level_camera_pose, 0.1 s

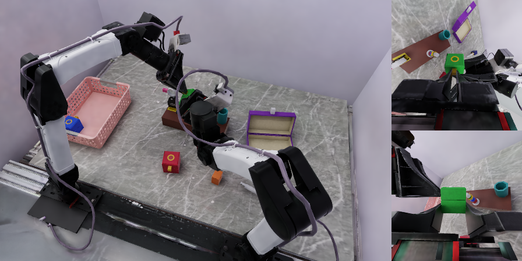R -18 595 582, -8 14 99, 78 62 -3, 54. L -42 557 617, 78 62 -4, 48 -64 -61, 12. Camera 799, 0 78 62, 100 1 0
R496649396492514599578562497054 L489639404578562496548436439012

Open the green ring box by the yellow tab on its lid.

R495648394481502598584552515013 L489640403577563493546436438000
